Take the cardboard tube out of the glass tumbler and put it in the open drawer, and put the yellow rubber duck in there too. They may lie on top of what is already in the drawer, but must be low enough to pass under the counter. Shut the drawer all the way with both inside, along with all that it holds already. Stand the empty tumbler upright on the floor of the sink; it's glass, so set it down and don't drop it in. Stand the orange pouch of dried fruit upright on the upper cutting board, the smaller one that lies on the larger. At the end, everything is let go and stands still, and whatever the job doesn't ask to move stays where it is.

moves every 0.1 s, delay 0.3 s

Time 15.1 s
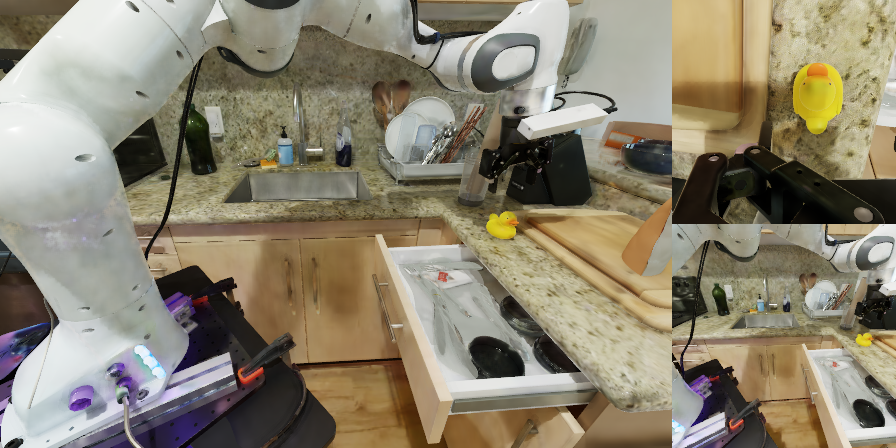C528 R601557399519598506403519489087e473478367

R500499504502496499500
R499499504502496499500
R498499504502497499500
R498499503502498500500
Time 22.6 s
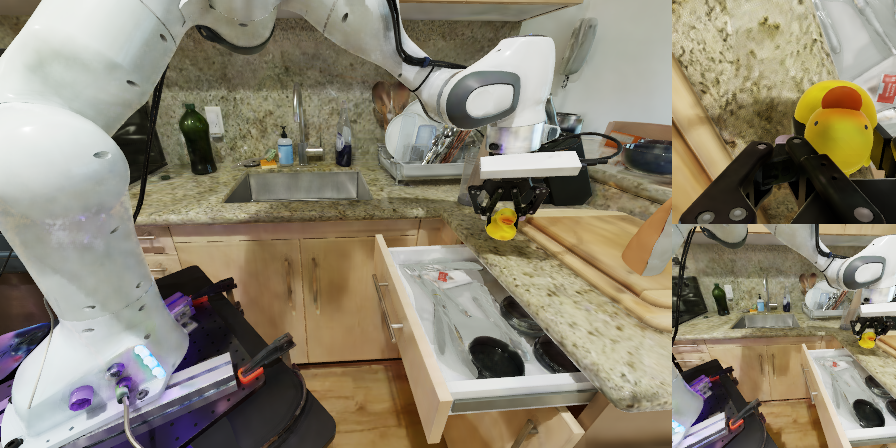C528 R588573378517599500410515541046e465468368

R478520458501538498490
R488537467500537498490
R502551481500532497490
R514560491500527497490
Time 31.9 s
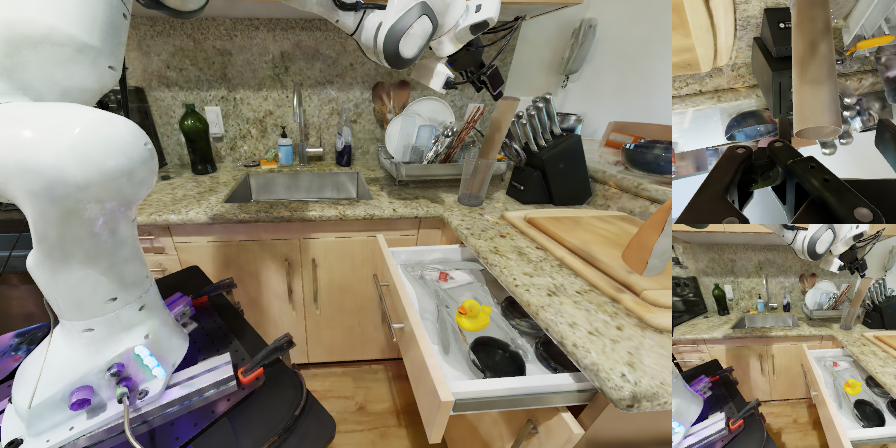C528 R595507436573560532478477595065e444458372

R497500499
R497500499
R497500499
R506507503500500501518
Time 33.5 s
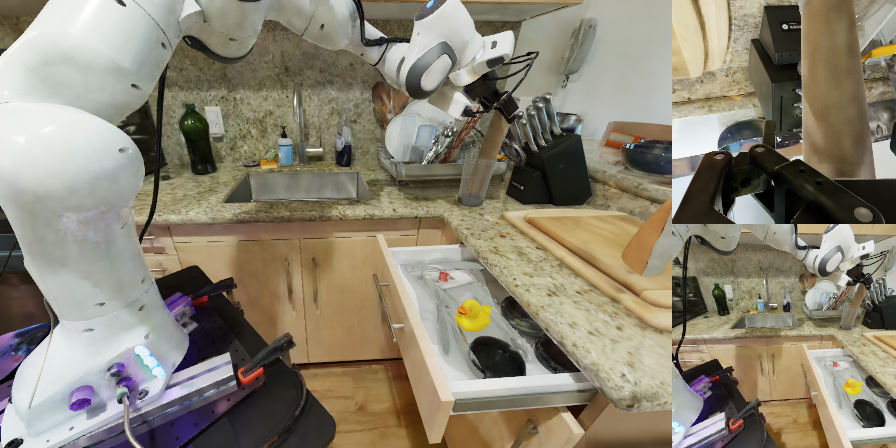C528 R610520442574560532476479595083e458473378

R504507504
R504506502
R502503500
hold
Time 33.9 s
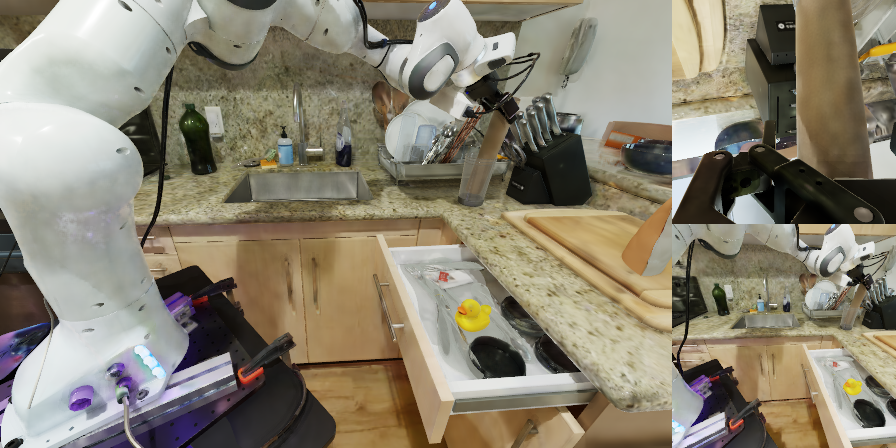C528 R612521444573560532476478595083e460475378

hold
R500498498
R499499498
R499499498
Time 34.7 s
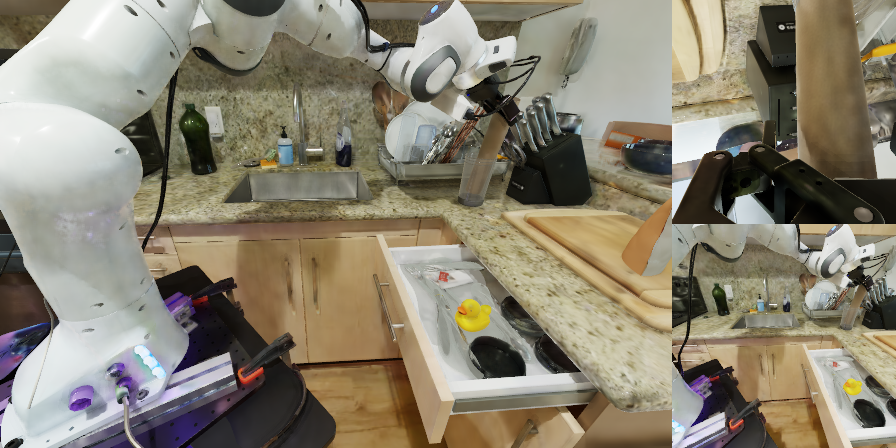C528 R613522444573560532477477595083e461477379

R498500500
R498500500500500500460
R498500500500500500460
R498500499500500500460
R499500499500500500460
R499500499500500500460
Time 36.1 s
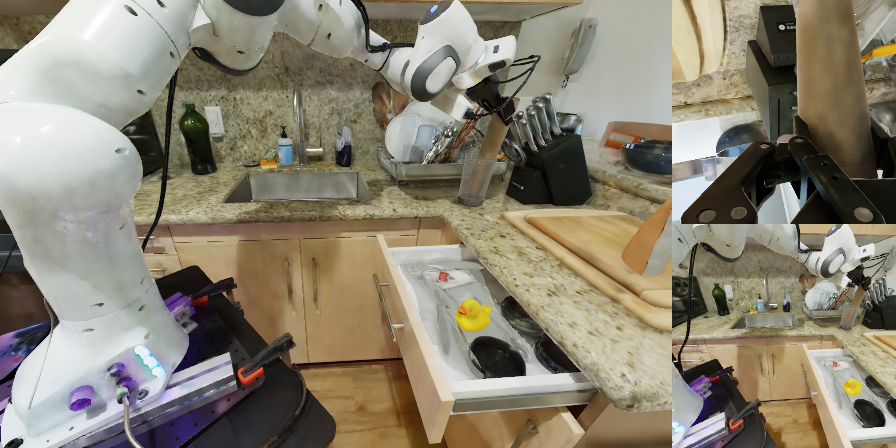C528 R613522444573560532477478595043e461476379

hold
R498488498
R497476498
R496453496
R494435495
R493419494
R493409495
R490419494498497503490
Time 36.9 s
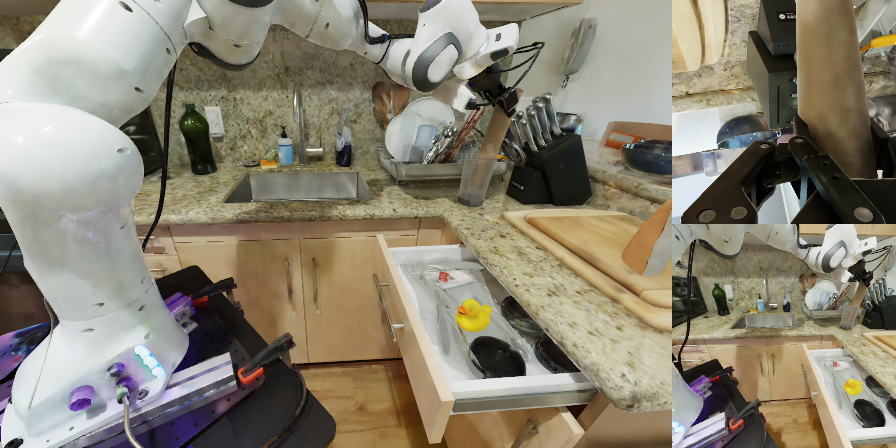C528 R612515443574560531477479595043e459473378

R488432492495494504490
R481475487488488508490
R476510482482482511490
R473539478477477513490
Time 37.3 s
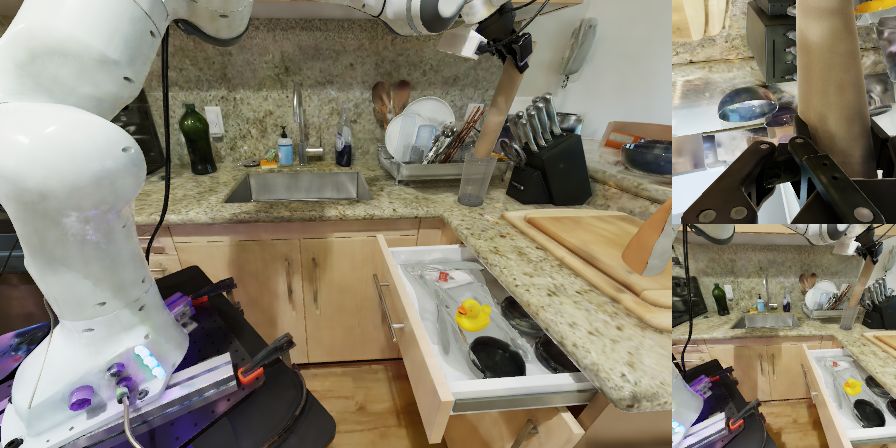C528 R609490439572562531477479595043e456465372

R470553476475474515490
R467558476475473516490
R465557476476472516490
R465555476476472516490
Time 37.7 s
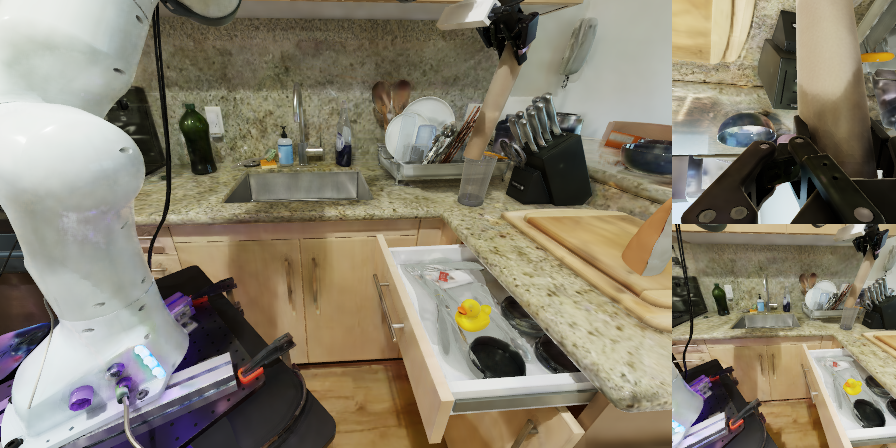C528 R602489432561574528468490594043e455460368

R465555475476472516490
R466554474477472515490
R468555474477472516490
R470556474477472516490
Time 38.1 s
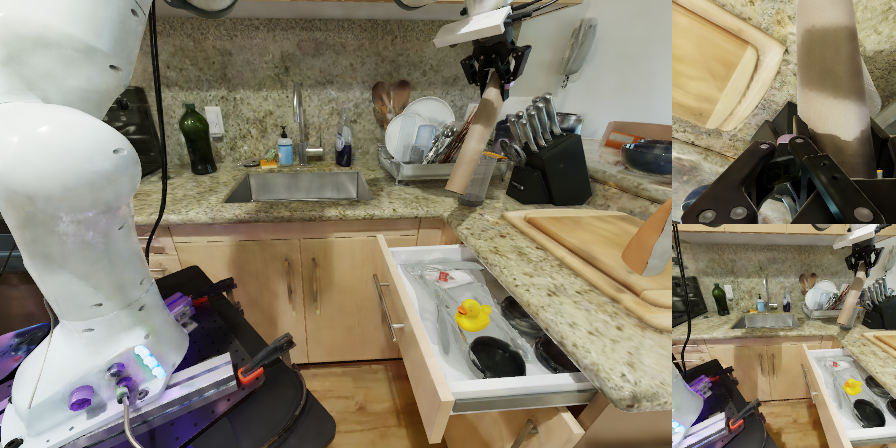C528 R590511421535592515444508582043e456459365

R472557474477472516490
R475558474476472516490
R476560474476473516490
R477561474476473516490
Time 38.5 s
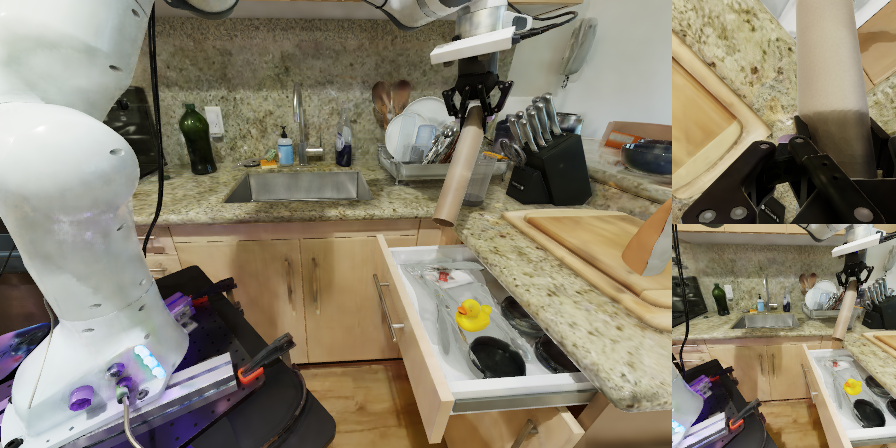C528 R577529411515599496423514562043e456460366

R478561474476473516490
R477561474476473517490
R476561475476473517490
R476565475476474517490
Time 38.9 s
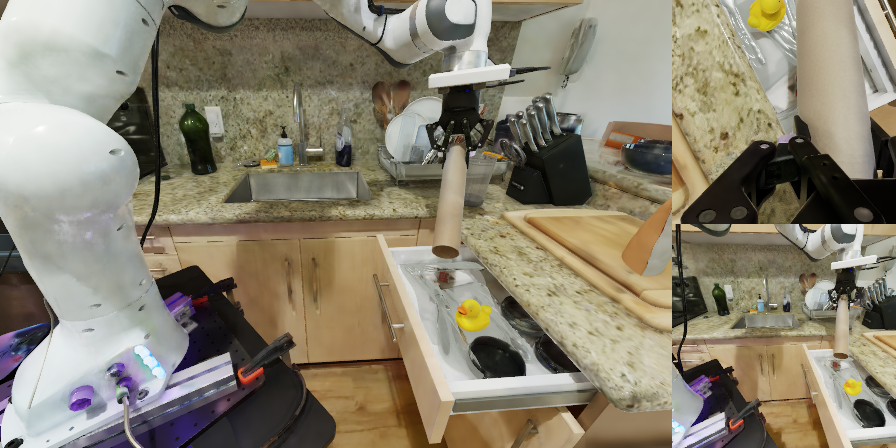C528 R566547400500596472408511537043e458464370

R476569475477474517490
R482578480481478514490
R488586486486482511490
R499587494493488507490
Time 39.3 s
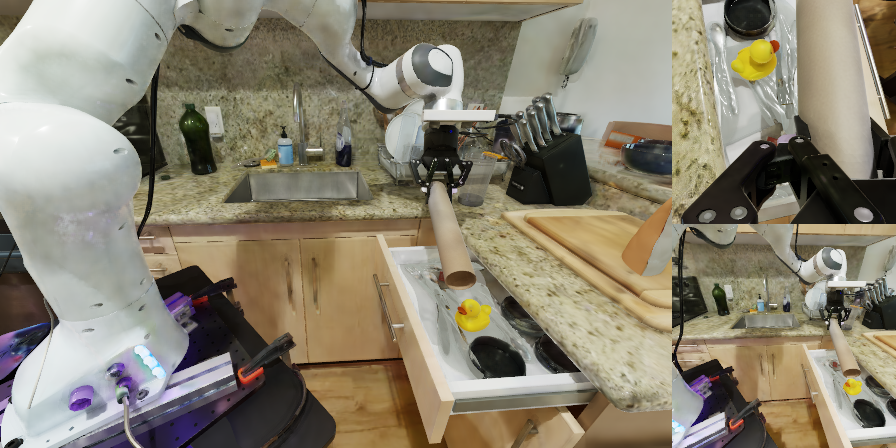C528 R556565390494584446401500511043e458470376

R506584500498492504490
R511572504501495501490
R514563507503497500490
R515550509504499500490
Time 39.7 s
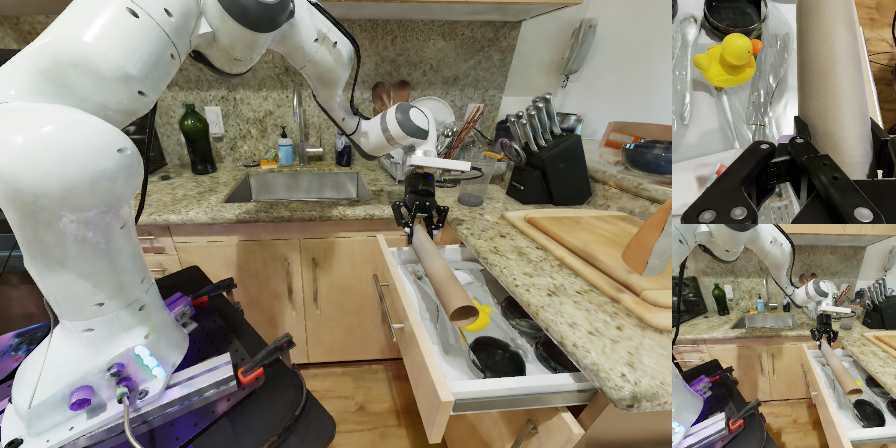C528 R548585384493573432401489498043e459479382

R515541511504500499490
R515530513505501499490
R514522513505501498490
R513517514505501498490
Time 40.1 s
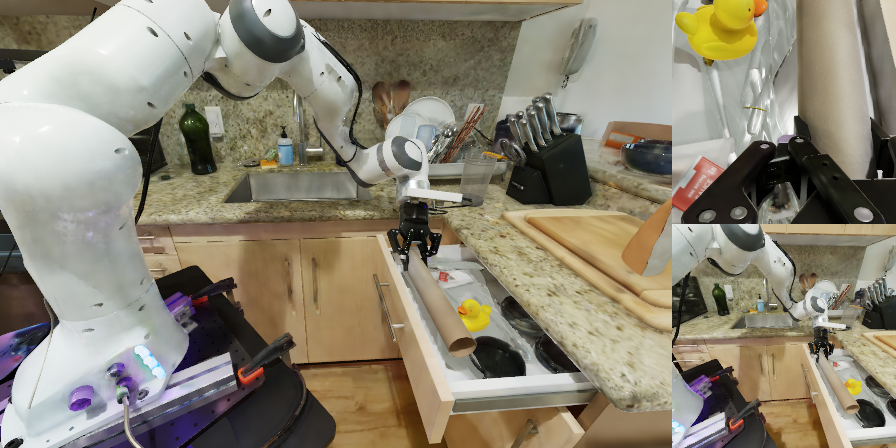C528 R548604382495571429401486493043e462488386

R512515513506501498490
R511514513505501499490
R511514512505502499490
R509513510505502499490
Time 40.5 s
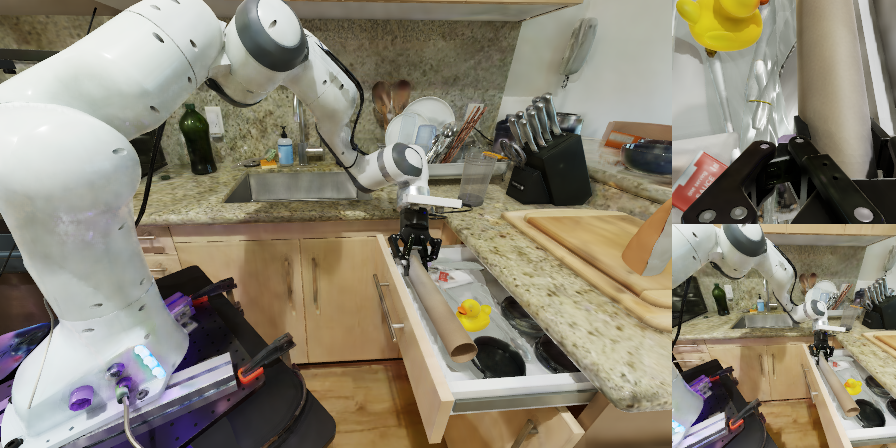C528 R549607382496570429401486492043e463491386

R507510507504501499490
R504506505
R501502503
R499499503
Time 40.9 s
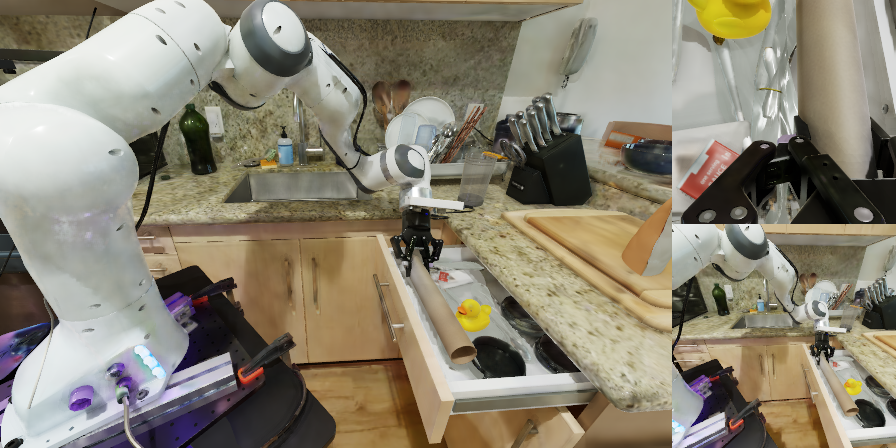C528 R551609384496573432401487493043e465493386

R498498501
R498498500
R498498499
R498498499
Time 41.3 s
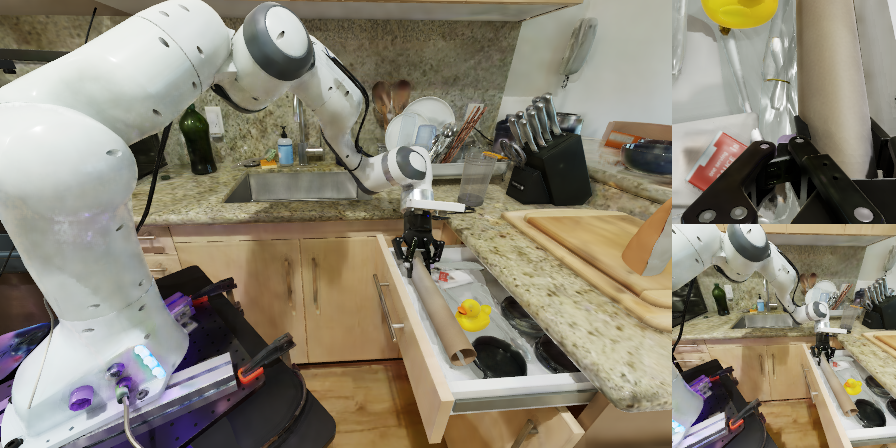C528 R552611385496574433401488493043e466494385

R498498499
R498498499
R498498499
R498498499
R498498499
R498498499499500500516
R498498499499500500516
R498498498499500500516
R498498498499500500510
R499498497
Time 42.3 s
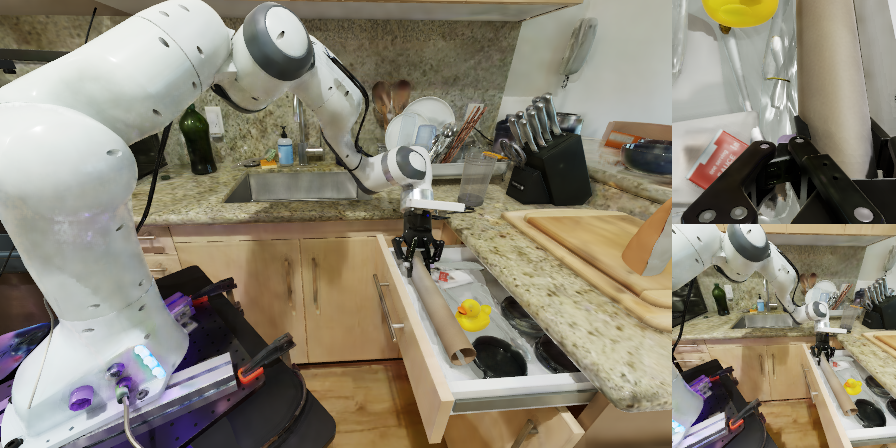C528 R552611386496574433401488493046e465494385

R499498497
R499498498
R500498498
R500498499
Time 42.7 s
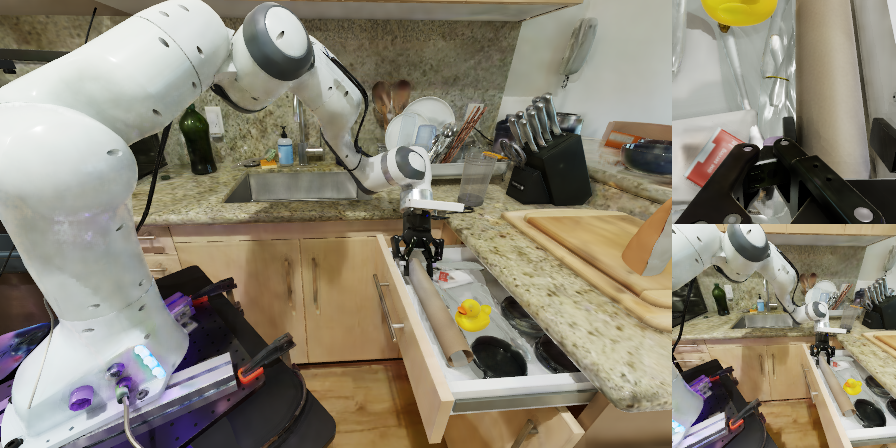C528 R551611386496574433401488493059e465494385

R500498499
hold
hold
hold
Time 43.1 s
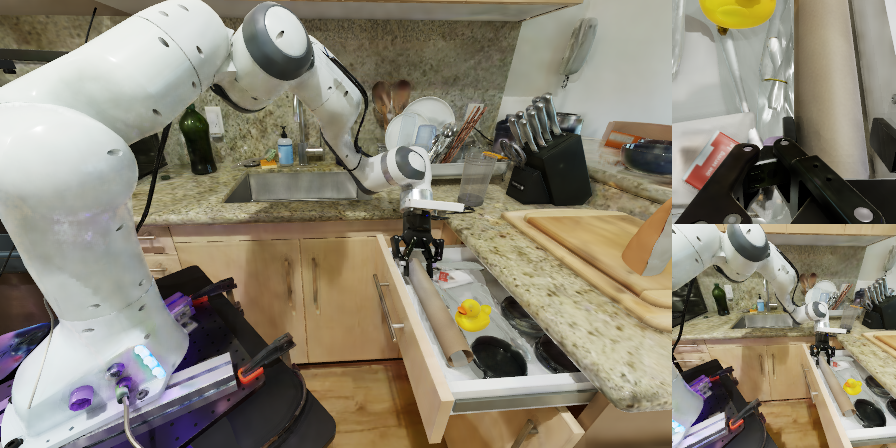C528 R551611385496574433401488493059e465494386

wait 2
R501488502
R501476505
R499455509500501500500
R498439512501502499500
R489438507503509495500
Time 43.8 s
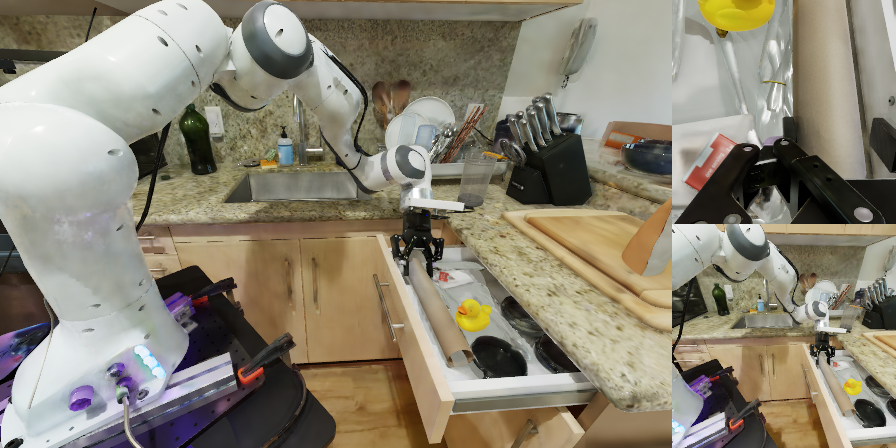C528 R551610385496574432401488493059e465493386

R480444500505515490500
R469464489507523486500
R460480481509528484500
R456493478511531482500
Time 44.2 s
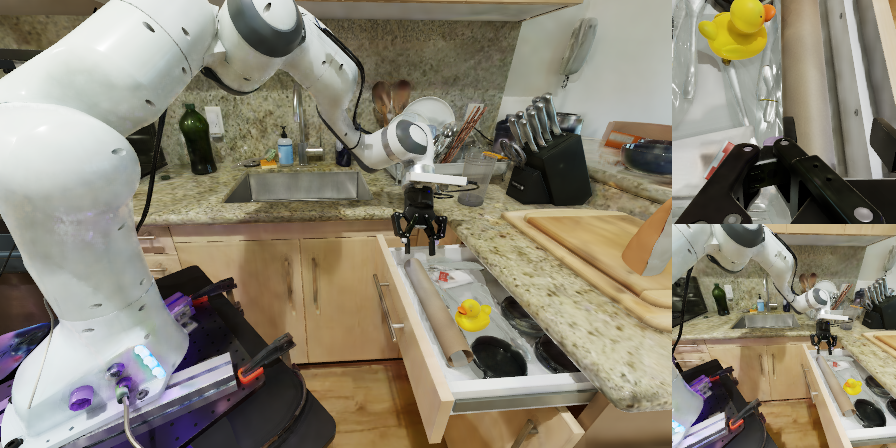C528 R550593388495574433400492498059e461484384

R455499478512531480500
R455500478513532479500
R454499480513532479500
R454498481514532479500
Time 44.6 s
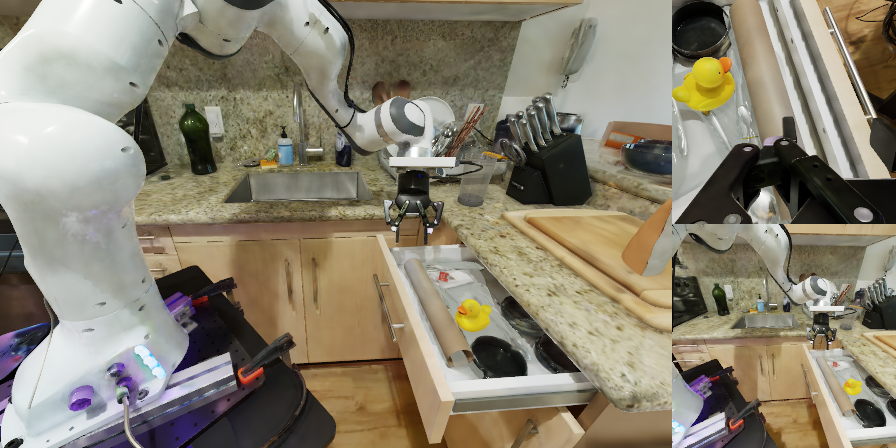C528 R541585383491578439404509525059e454470379

R455497482514532479500
R457500482514533479500
R460502482514533479500
R466512481514532478500
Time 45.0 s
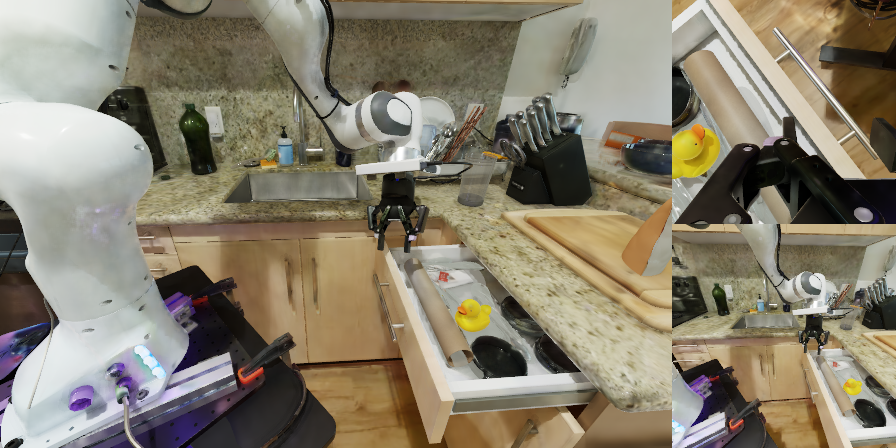C528 R531585376491584447418524552059e447459372

R471521480513531478500
R480541480512530479500
R489558481511528480500
R501565483509524482500
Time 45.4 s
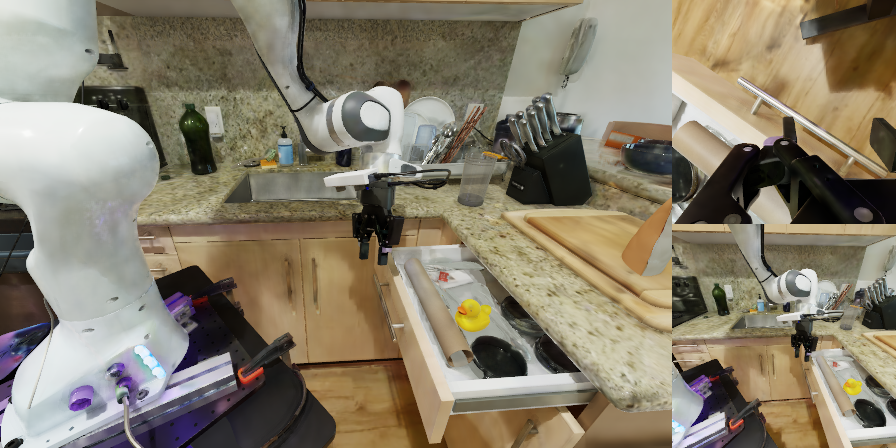C528 R517588368494591460451532581059e439448360

R511567484506521484500
R527551488503515487500
R539535493501509490500
R544519499500505493500
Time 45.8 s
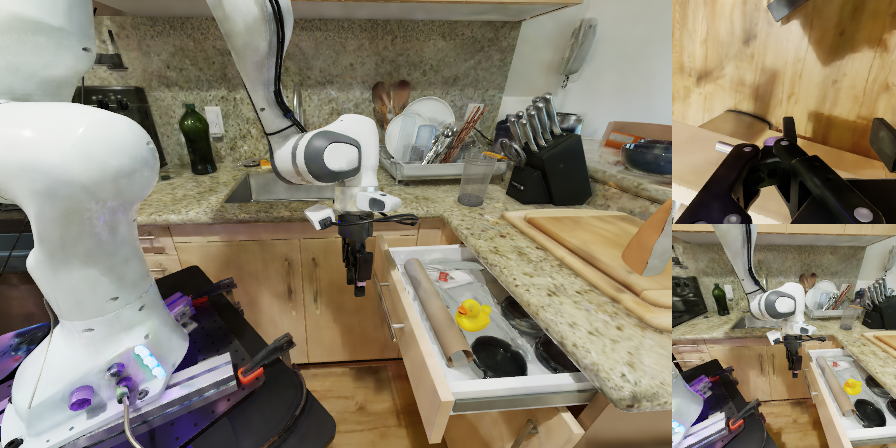C528 R509604362501596472481528594059e440449360

R545509505501502494500
R544505507501501495500
R541504507501500495500
R545505507503500494500
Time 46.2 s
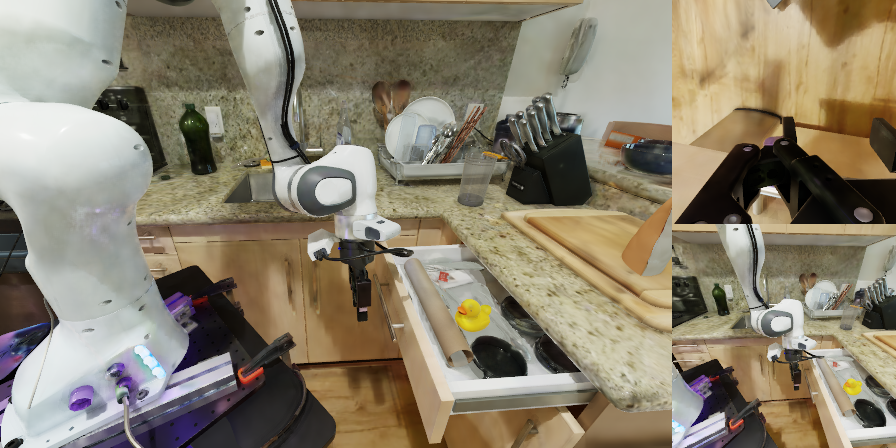C528 R513614358506596472492529595059e446456368

R550505507504499492500
R564506508507498487500
R578506508509497483500
R594504509510495479500
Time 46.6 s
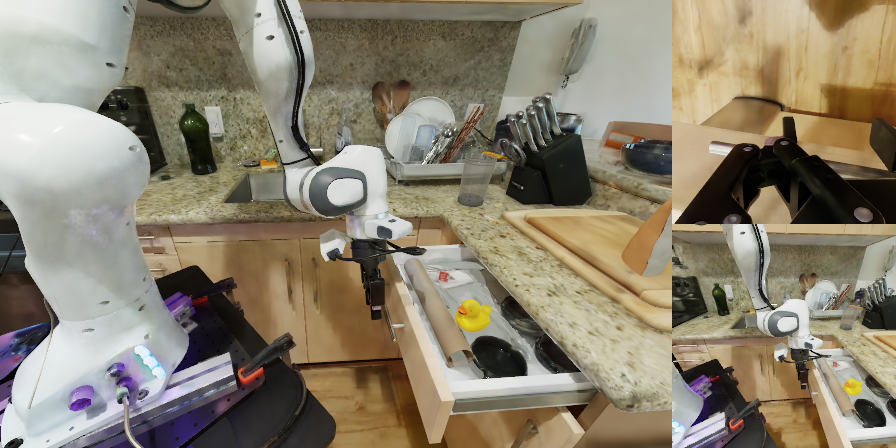C528 R520614359509596472493528596059e448458369

R603504509511494478500
R606503510511494477500
R607504510511494477500
R605504510510494477500
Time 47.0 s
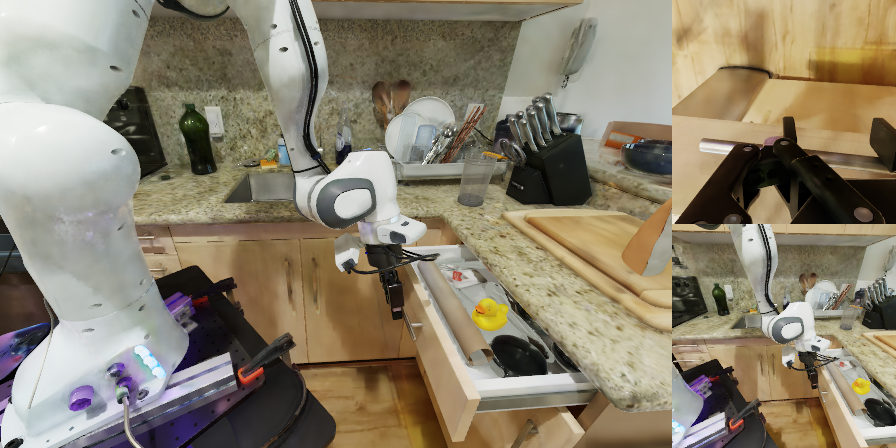C528 R532614361520596480497521598059e454461369

R603504510510494477500
R594504509509495479500
R586503509508495481500
R573502507506496485500
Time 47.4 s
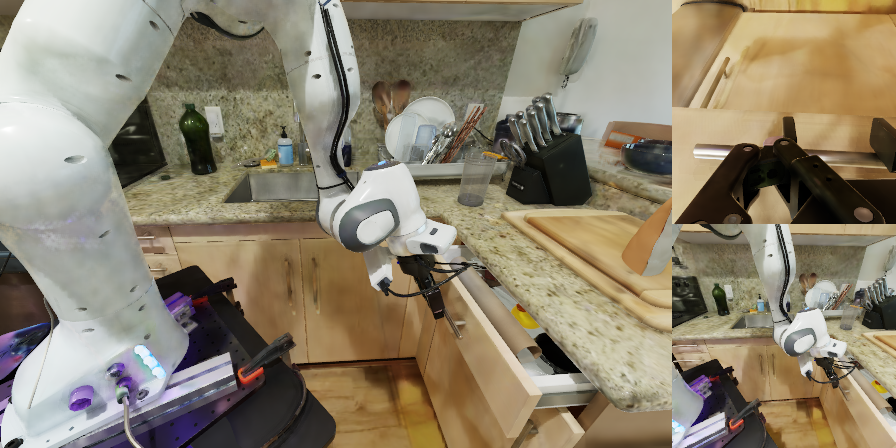C528 R555614363540591492497510600059e468468364

R562501507504496489500
R553501506502497492500
R547501505501497494500
R538500504500498495500
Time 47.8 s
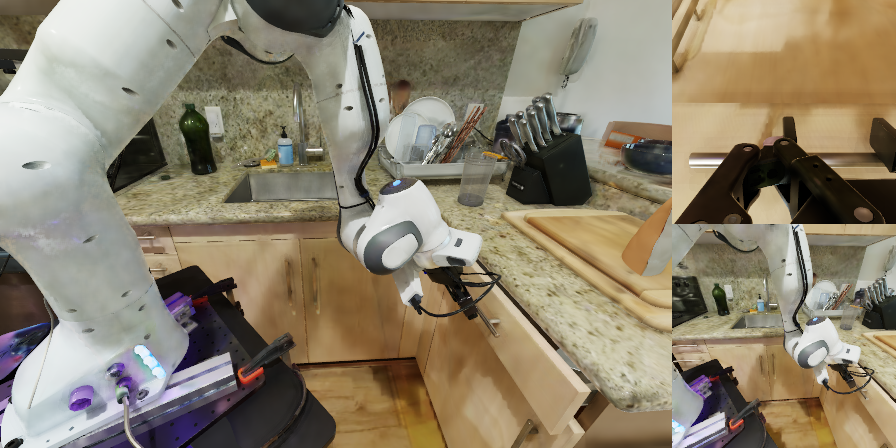C528 R576615365555584501496501600059e479478359

R530500503500498496500
R525500502500498497500
R522500500500498497500
R521500499500498497500
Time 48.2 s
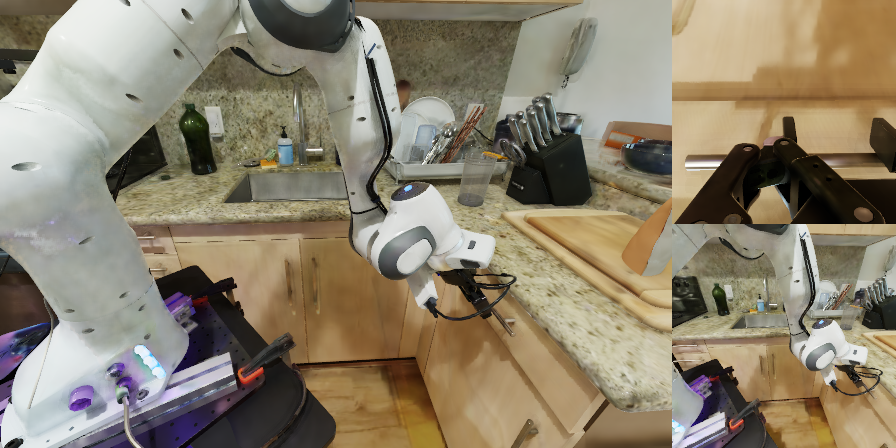C528 R583615366558582502495500600059e482482358

R520500499500498498500
R519500499500498498500
R516499499
R511499499
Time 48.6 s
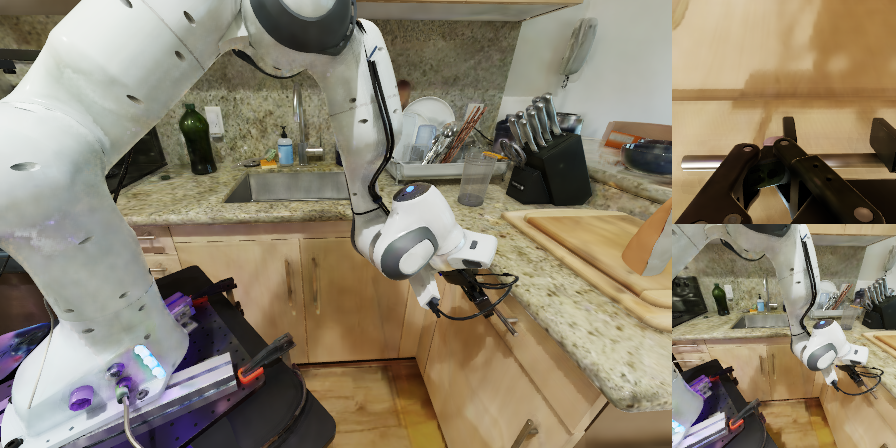C528 R584615367558581503495500600059e482483358

R506498499
R505496500
R504495501
R504495501
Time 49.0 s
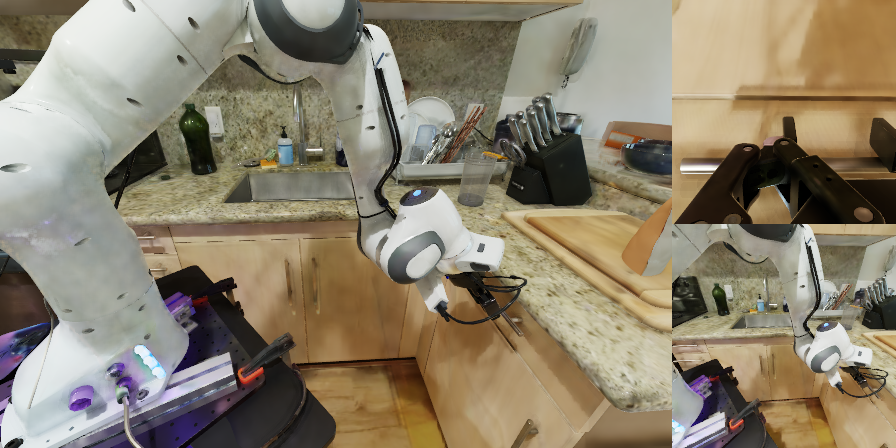C528 R588617366559581504493500600059e484485356

R504495501
R504495501
R504495501
R504495501
R504495501
R504495501
R492490500498500501486
R481484499497501504486
R461472500494500508490
R442459502491498512500
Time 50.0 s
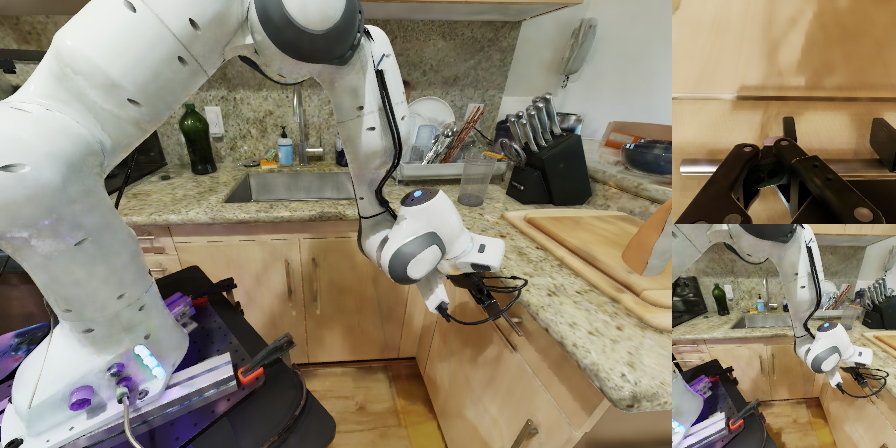C528 R588617366559581504493500600057e484485356

R438437515491493512500
R438421524492489512500
R442414531493486511500
R444416533494484510500
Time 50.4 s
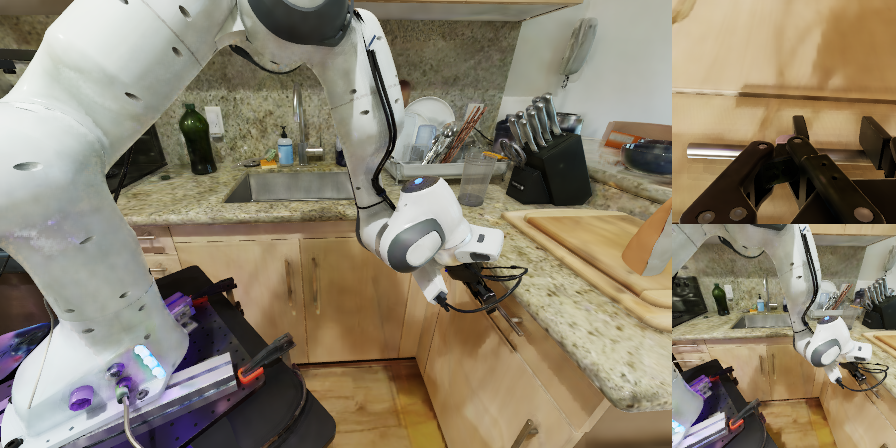C528 R584612367555584501491505599045e479479358

R453425540496484508500
R461435546497485506500
R475449555500487504500
R489459562501489501500
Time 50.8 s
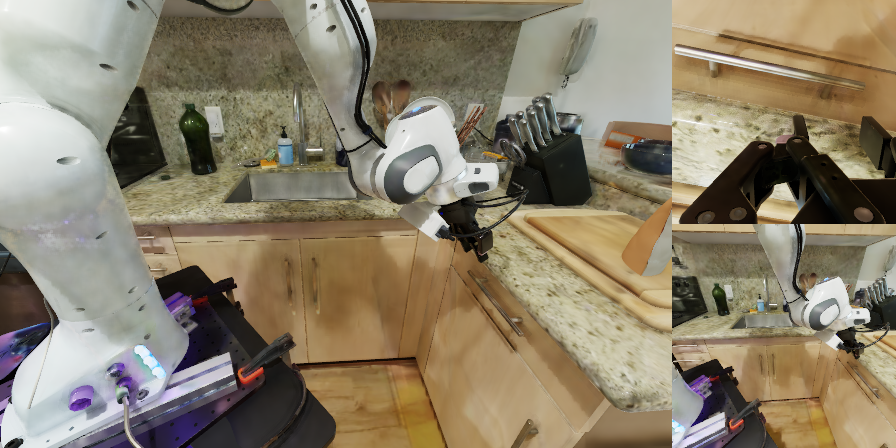C528 R579584380551586503476511596045e464460358

R501467569502490499500
R508473574503491498500
R513476577503492498500
R517479579503492498500
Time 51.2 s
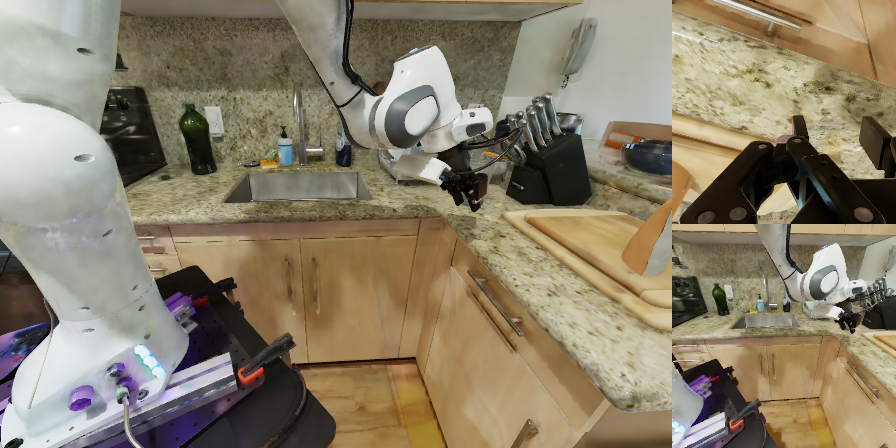C528 R578563398551585511463510592045e455452354

R521481580504492498500
R523482582504492497500
R523484579504493498500
R523486576504493498500
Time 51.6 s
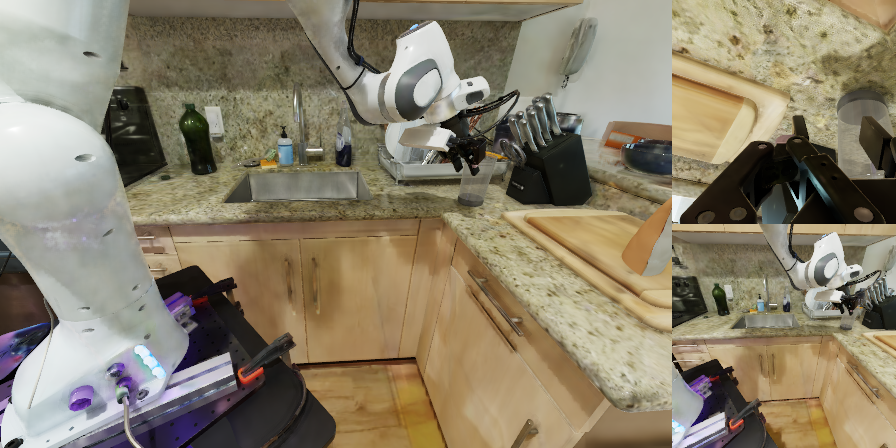C528 R585549421555581520455509589045e456455358

R520490567504494499500
R517494560504495499500
R512500547503496500500
R507505539502496501500
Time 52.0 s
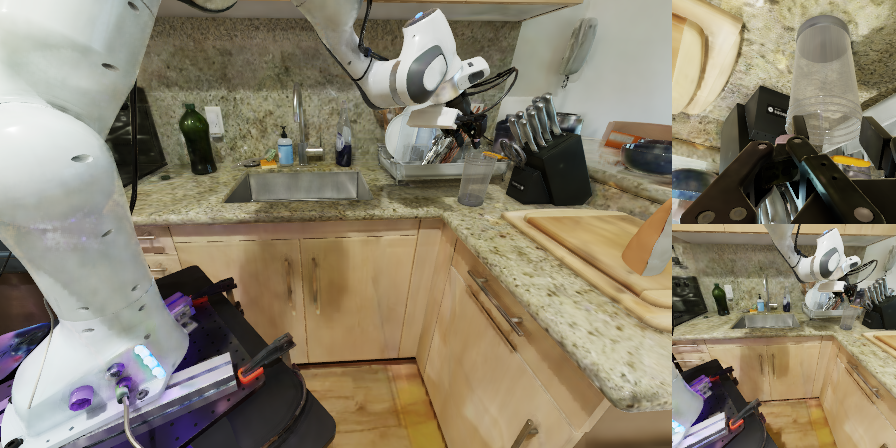C528 R593538444558576529448508585045e461463364

R500511527501497503500
R495515518500498504500
R491517512499499504500
R489517510499499504500
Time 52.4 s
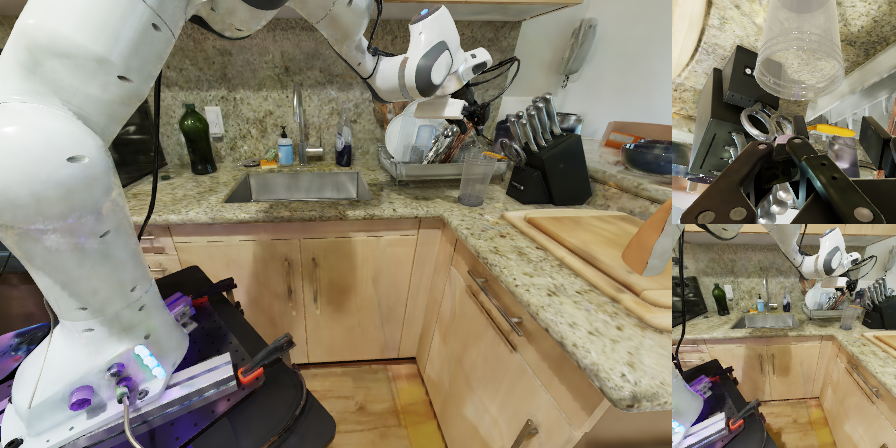C528 R599532456560572533446507584045e466470368

R487517509499499504500
R486518508499499505500
R487515507500499504500
R490510506
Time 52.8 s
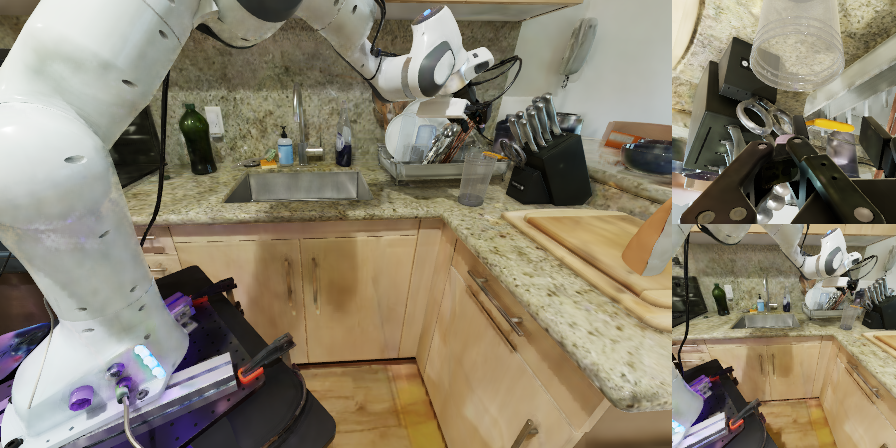C528 R601532457561572534445507583045e468473369

R494505503
R496502500
R498500498
R499500497
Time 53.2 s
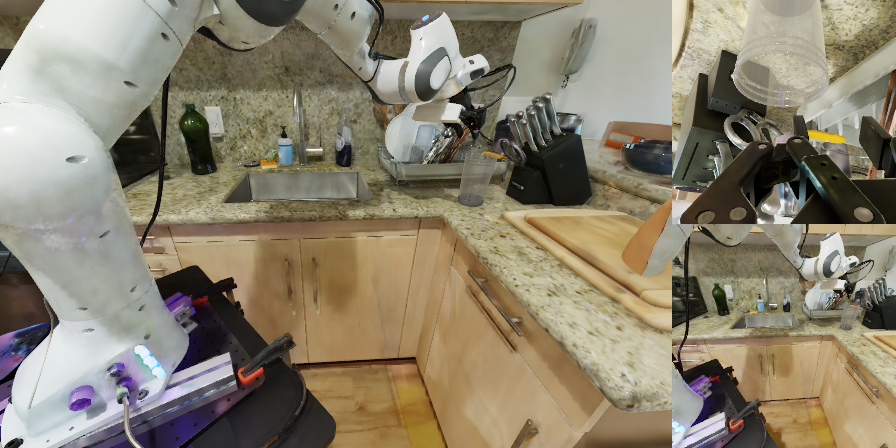C528 R598536460558574534444505583045e468473370

R499500497
R499500497
R499499497
R499499497
R499499497
R499498497
R499498498
R499498499
hold
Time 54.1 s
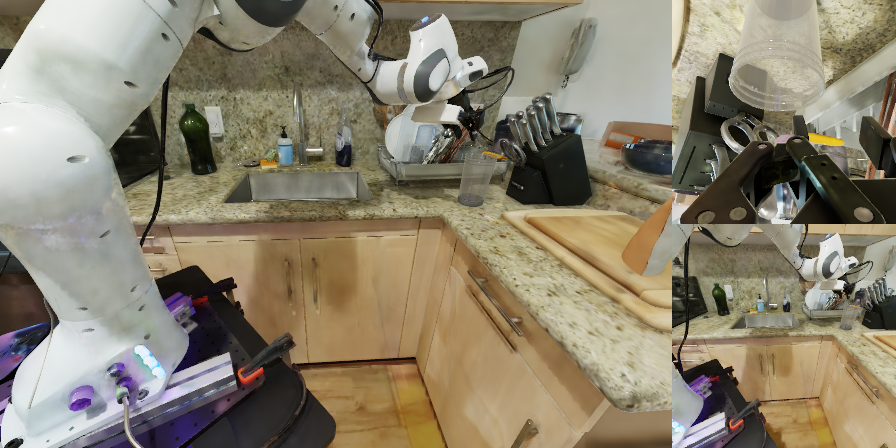C528 R598537460557574534444505583045e467474370

hold
hold
hold
hold
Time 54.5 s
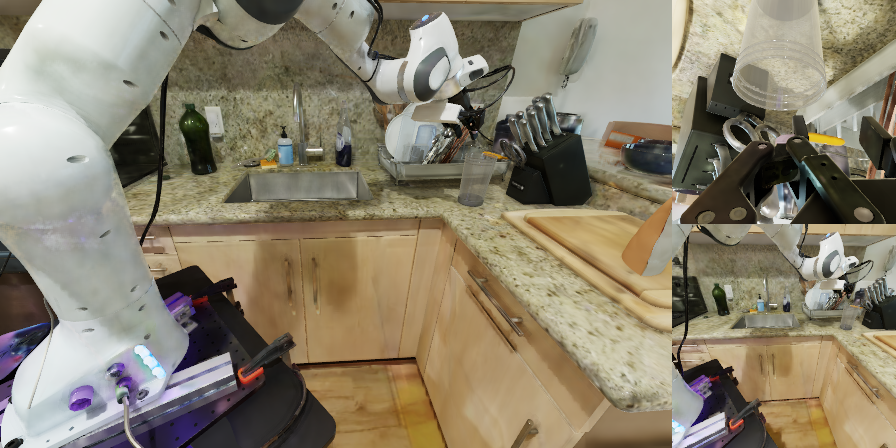C528 R598536459557575534444505583045e467473370

R504508504
R508517507
R514528511
R520537515
R525539518
R528537519
R528530517502500497500
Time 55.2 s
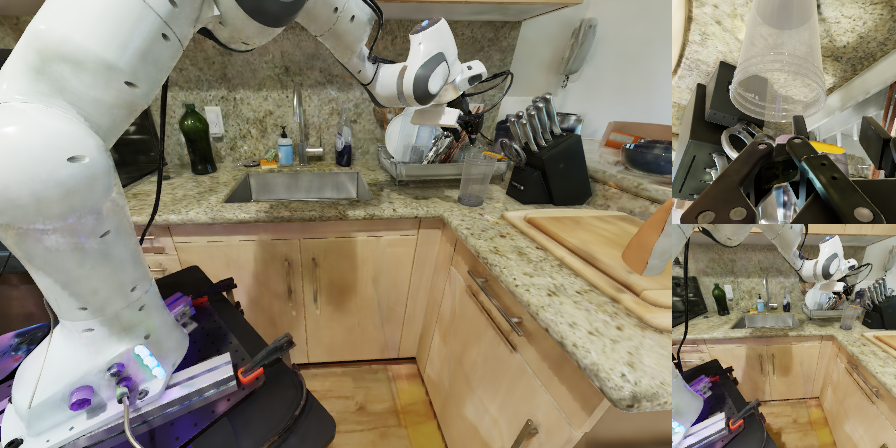C528 R597541459556576533444505583045e468475371

R526523515502500497500
R522513512503500498500
R518506510503500498500
R514502508503500499500
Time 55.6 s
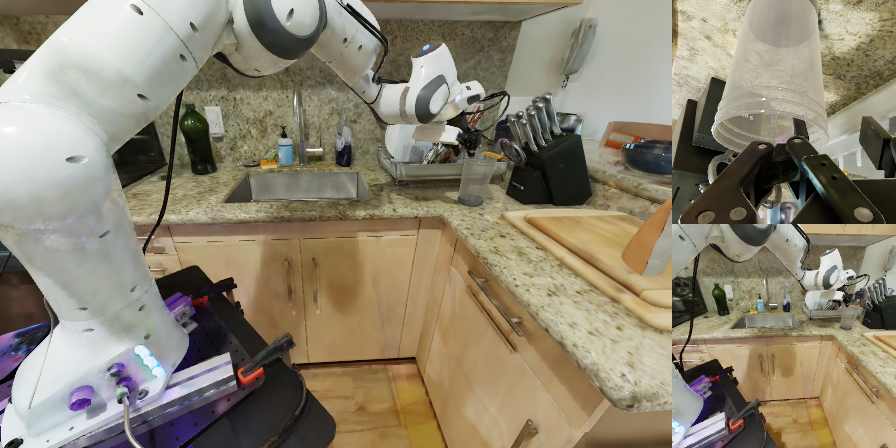C528 R601552462556576532444506582045e472483374

R512500506
R510501506
R509502505
R508501505
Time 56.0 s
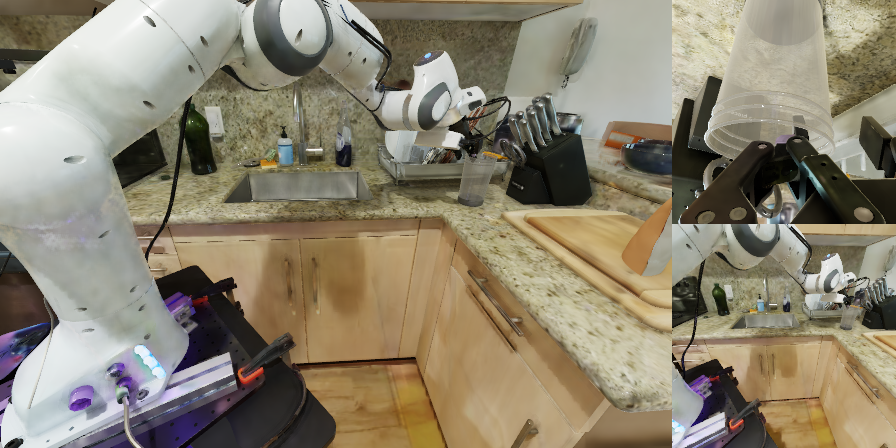C528 R603554464557575533444507582045e474488375

R507497505
R504492505
R502491505
R500493503
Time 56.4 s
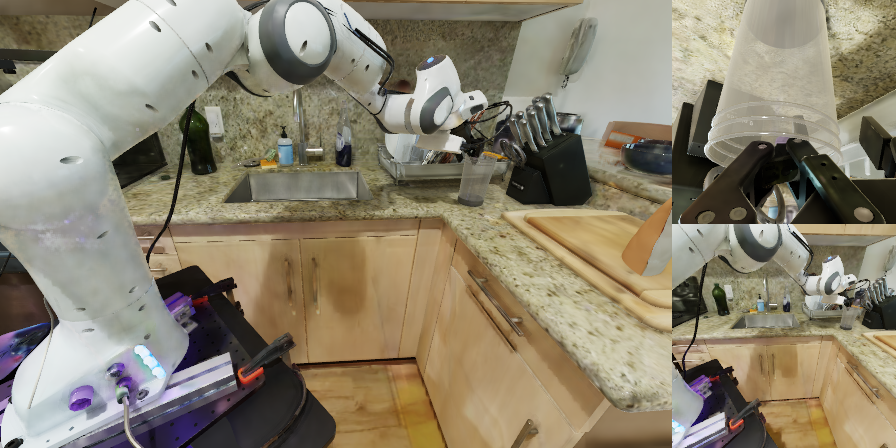C528 R605556464557575533444506583045e475491375

R499497501
hold
R499502499
R499502499
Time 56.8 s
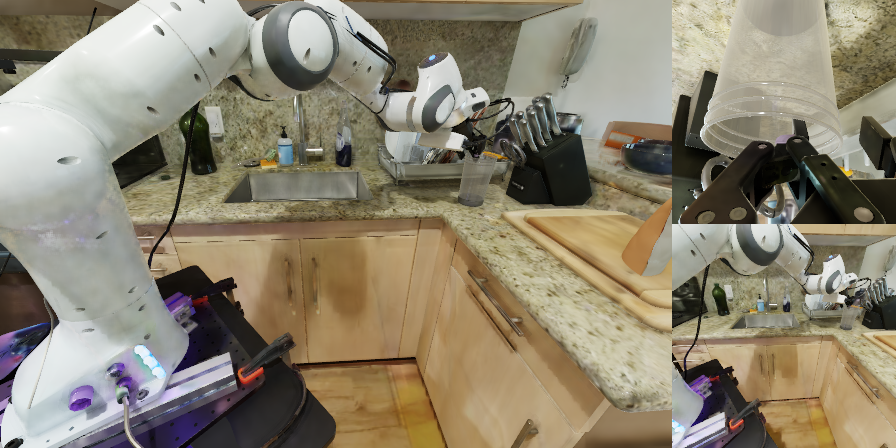C528 R606554465557574535444505582045e476492375

R499501499
hold
hold
hold
